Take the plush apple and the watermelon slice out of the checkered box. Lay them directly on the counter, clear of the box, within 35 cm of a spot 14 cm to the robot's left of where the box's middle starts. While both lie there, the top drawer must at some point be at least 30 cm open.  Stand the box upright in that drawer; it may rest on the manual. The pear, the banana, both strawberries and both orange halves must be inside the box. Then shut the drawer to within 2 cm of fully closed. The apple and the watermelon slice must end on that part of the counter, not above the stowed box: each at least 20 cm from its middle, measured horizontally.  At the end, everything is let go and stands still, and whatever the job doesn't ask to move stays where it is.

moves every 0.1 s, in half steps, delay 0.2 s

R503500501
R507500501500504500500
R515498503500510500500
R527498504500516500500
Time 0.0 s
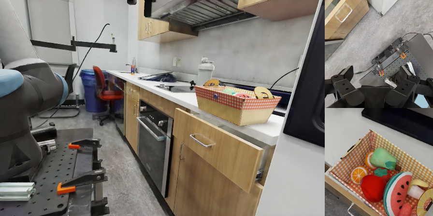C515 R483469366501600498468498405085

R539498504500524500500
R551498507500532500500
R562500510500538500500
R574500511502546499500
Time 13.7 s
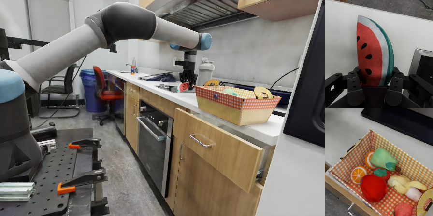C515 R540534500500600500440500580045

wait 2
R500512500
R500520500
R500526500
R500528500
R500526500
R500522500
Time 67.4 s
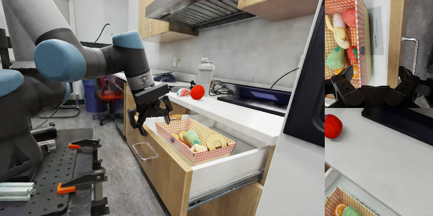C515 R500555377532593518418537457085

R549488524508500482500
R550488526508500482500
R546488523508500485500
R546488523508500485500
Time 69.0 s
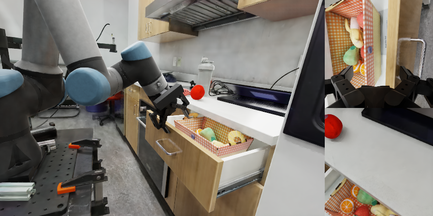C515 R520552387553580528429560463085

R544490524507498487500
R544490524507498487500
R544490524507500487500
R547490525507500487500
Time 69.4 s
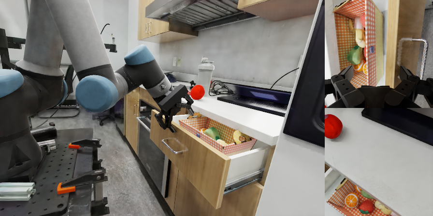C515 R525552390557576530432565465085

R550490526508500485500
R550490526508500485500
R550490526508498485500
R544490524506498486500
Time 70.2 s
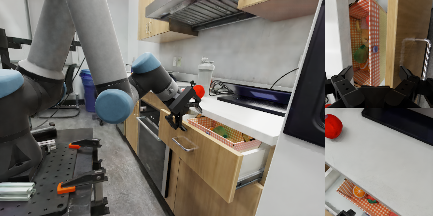C515 R535551395565568534440573468085

R548490526508500485500
R550490526508500485500
R544492522507500487500
R544492522506498490500
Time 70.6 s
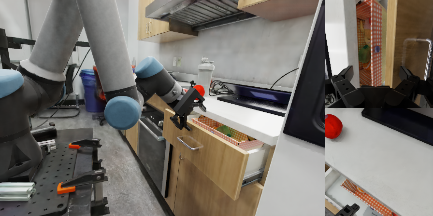C515 R540550397569564536444577471085

R544492522504498491500
R544494524503498494500
R547494525
R547494525
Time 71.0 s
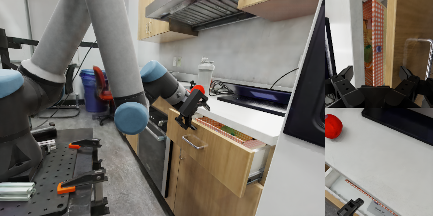C515 R545550400571560537447580472085

R548494526
R547494525501500497500
R548496526
R548496526
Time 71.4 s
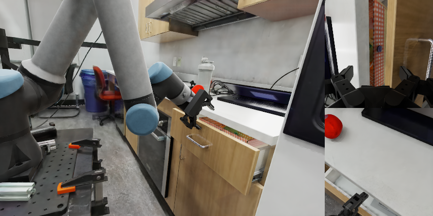C515 R550550403572559538448581473085

R548496526
R548496526
R547496525
R547496525
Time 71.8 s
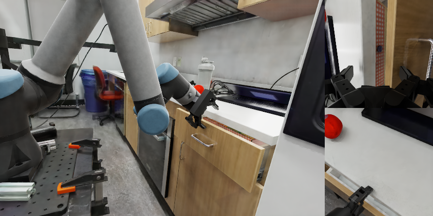C515 R555550405572558538448581473085

R547496525
R538496520
R535496520
R533496519
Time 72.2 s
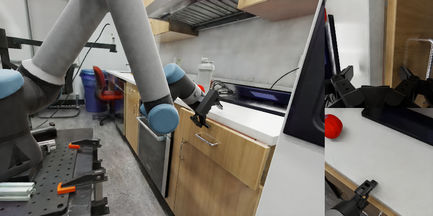C515 R560550408572558538448581473085

R529496516
R526496515
R523496513
R516496509
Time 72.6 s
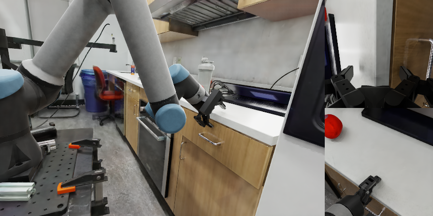C515 R564550410572558538448581473085

R505490504
R494486497
R472470486
R453454475
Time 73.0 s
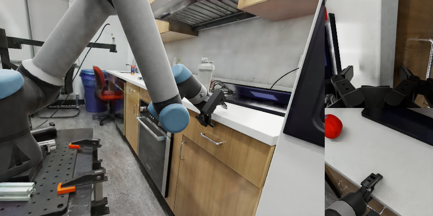C515 R566549411572558538448581473085

R426432460
R405416449
R397410444
R395410443
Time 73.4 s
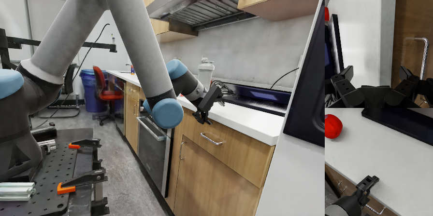C515 R560545409572558538448581473085

R407422450
R423436457
R448456471
R467470481
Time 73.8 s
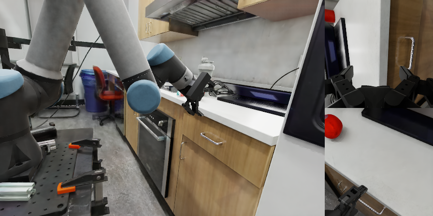C515 R548535402572558538449581473085

R483482489
R492488493
R498492496
R501494497
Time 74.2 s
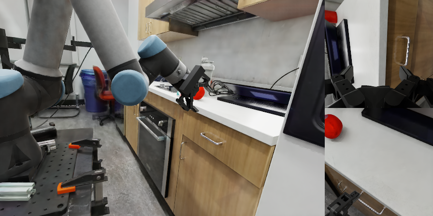C515 R543531400572558538449581473085

R501496497
hold
hold
hold
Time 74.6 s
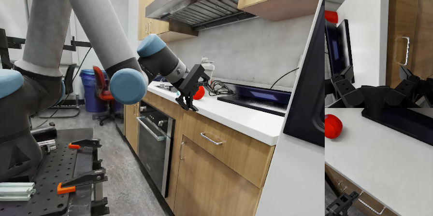C515 R543530399572558538449582473085

hold
hold
hold
hold
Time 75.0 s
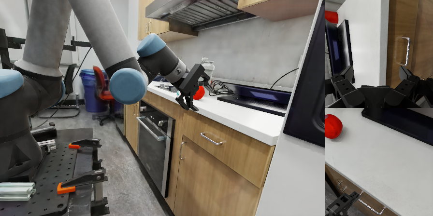C515 R543530399572558538449582473085

hold
hold
hold
hold
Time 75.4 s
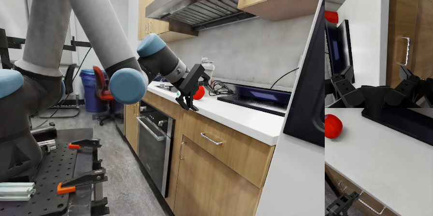C515 R543530399572558538449582473085

hold
hold
hold
hold
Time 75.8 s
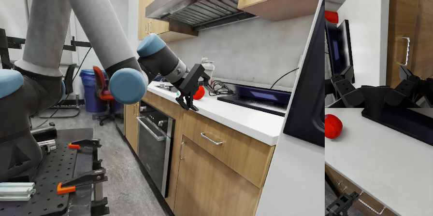C515 R543530399572558538449582473085

done
